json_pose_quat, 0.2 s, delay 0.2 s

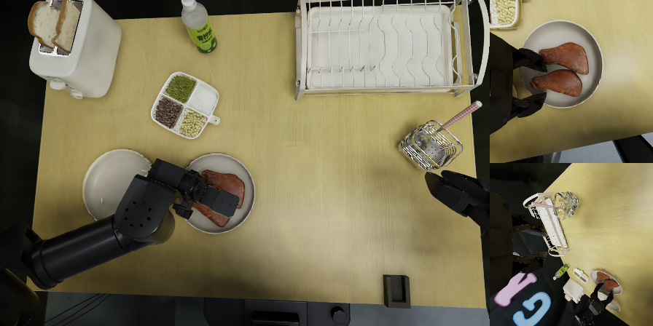R 348 -289 270, 62 44 -64, -10 86 49, 41. L 300 210 27, -16 7 -98, -91 37 18, 55. Camera 300 1 854, 12 9 -99, 1 -100 -9
{"right": {"position": [0.348, -0.289, 0.270], "rotation": [0.333, 0.039, 0.906, 0.259], "gripper": 0.041}, "left": {"position": [0.300, 0.210, 0.027], "rotation": [0.050, 0.558, -0.825, -0.073], "gripper": 0.055}}

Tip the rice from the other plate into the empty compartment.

{"left": {"position": [0.307, 0.209, 0.067], "rotation": [0.047, 0.537, -0.839, -0.077], "gripper": 0.056}}
